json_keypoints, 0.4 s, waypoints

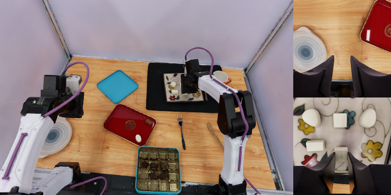R 502 -169 44, 53 6 -85, 12 -99 1, 25. L 239 316 193, 58 0 -81, 0 -100 0, 34. Camera -110 20 847, 56 2 -83, 8 -100 3
{"right": {"points": [438.6, -175.4, 145.8, 499.5, -146.1, 44.0, 505.1, -191.2, 44.6]}, "left": {"points": [169.1, 316.8, 290.4, 238.7, 289.3, 192.8, 238.8, 343.4, 192.6]}}

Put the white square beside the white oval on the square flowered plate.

{"right": {"points": [444.4, -175.9, 132.9, 509.5, -147.8, 34.4, 514.7, -183.9, 34.2]}, "left": {"points": [168.2, 316.2, 289.9, 239.3, 289.7, 193.2, 239.1, 343.1, 193.1]}}
